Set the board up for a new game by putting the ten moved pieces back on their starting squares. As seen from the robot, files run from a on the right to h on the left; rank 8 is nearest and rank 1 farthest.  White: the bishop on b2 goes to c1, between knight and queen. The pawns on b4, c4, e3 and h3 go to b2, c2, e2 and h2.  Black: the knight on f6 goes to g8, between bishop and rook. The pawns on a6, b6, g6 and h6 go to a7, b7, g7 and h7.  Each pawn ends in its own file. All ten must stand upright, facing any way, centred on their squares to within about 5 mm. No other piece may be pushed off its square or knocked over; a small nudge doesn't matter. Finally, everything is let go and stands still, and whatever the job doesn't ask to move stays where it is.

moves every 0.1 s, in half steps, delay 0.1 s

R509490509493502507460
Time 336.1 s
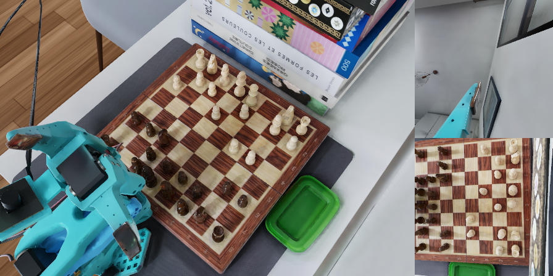C563 R466557276476406476562505421110

R518482517488504512460
R541472535474506524460
R563462552461510541460
R589470568453512556460
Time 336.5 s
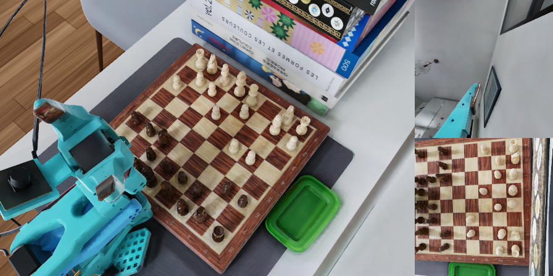C563 R473553283492401492560501420061

R608480577446514565468
R618502573445516570484
R618522561447516571495
R616546548450516575500
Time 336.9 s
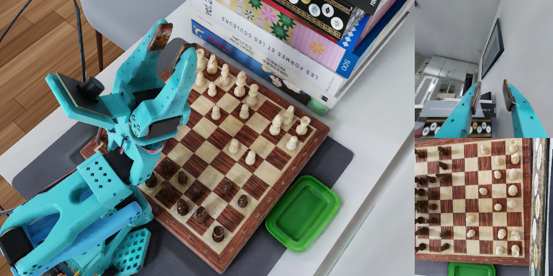C563 R496552299541414531554496416023

R610562537452514576500
R598580523456514578500
R588590509457516580500
R572602495459516581500
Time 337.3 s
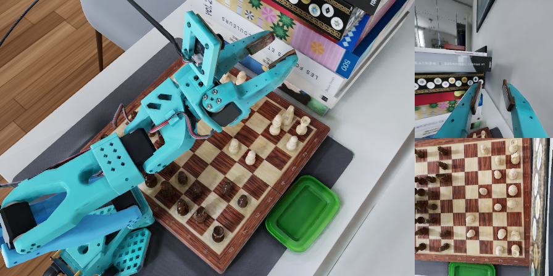C563 R518568307581468549550494413023

R557608482463516581500
R535612471465518584500
R518610462467518584500
R497602455469518584500
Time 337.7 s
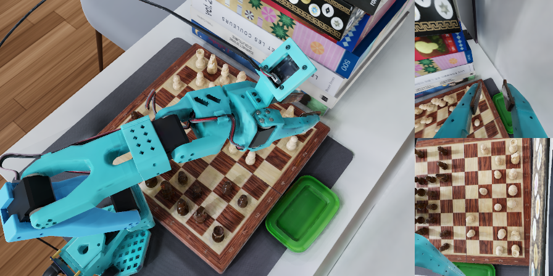C563 R527593304584537540544496410023

R482596449471520587500
R465578448475520583500
R455566449478518580500
R452546456482516568500
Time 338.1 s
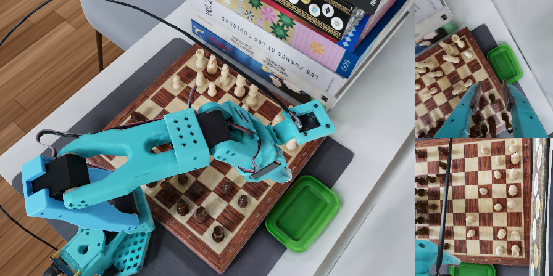C563 R521612295546587517534501406023

R453530463485514558500
R462518470489512547500
R471510475492512537500
R482504483494510523500
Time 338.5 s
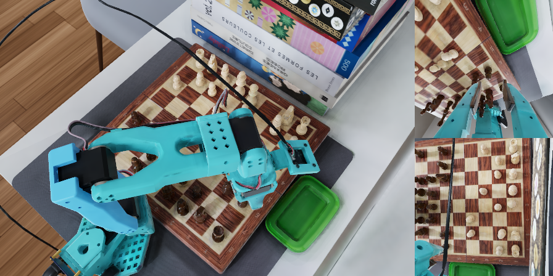C563 R511618288507600504527502404023

R490502488498506514500
R495498493499504506500
R501498494
R503498494
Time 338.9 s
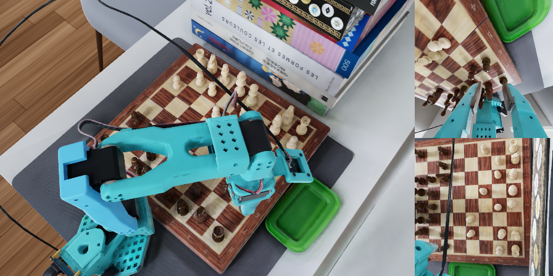C563 R509619287498600502524502403023

R503498496
R503498496
R503498496
hold
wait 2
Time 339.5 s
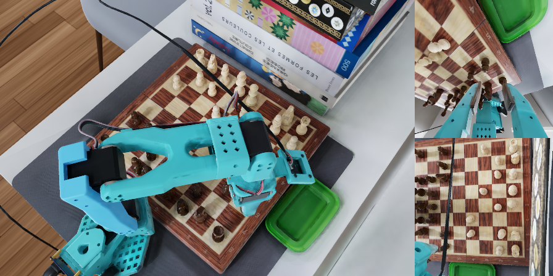C563 R509619286498600502523502403023

hold
R499512506501492496500
R500524514502482488500
R500536510504486486500
R506538503504492484500
R502530500501494492500
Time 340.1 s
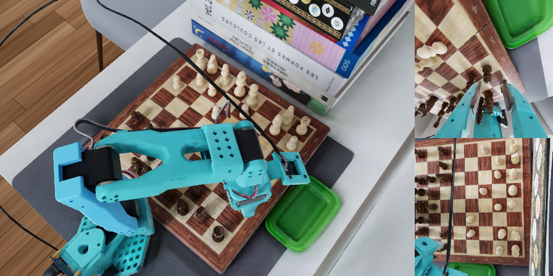C563 R510625287504600504528502404023

R500518502
R500510500500498500484
R500504500500498500484
R500502500500498498491
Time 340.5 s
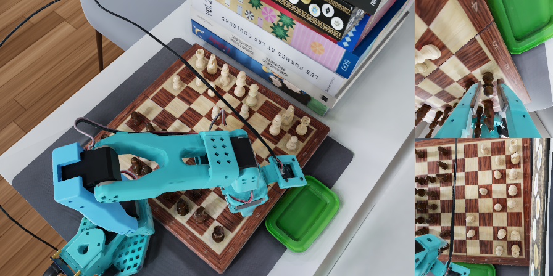C563 R510628287506600504529502404014

hold
hold
hold
hold
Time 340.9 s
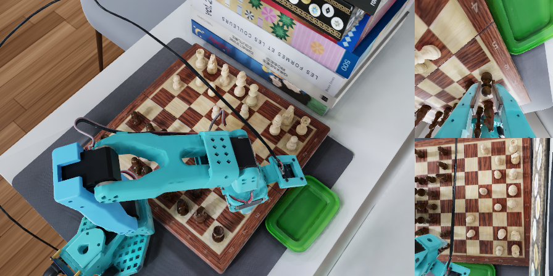C563 R510628288507600504530502404011

hold
hold
R498486498
R499472494500502498490
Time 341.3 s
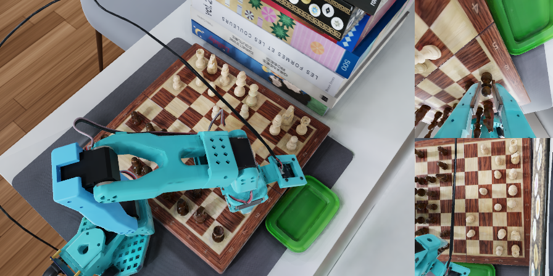C563 R510628287507600504530502405011

R479478477500514498490
R463488464500524498504
R472502473500518500500
R492508489500508498500
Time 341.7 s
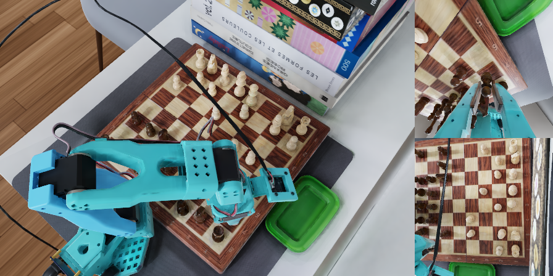C563 R505625283507600504521502402011

R501504496
R502498498
R504496501
R504496501
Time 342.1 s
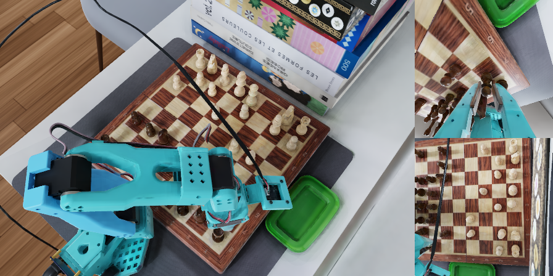C563 R504627282506600504519503402011

R504496501
R504496501
R502496500
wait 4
R500506500500502500500
R502510500500504502500
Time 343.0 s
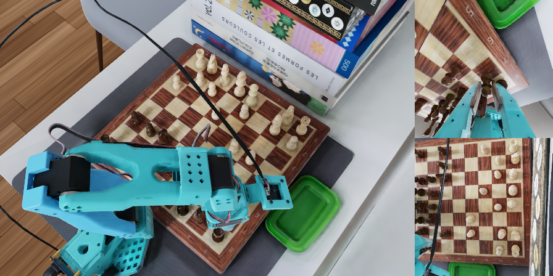C563 R504626282507600504519503402011

R500510500
R498510500
R496510499
R496508499
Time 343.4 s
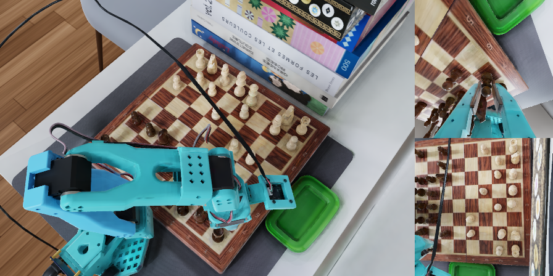C563 R505627282510599504518502402011

R496506499500502502514
R496504501500502502506
R496504499
R498504500
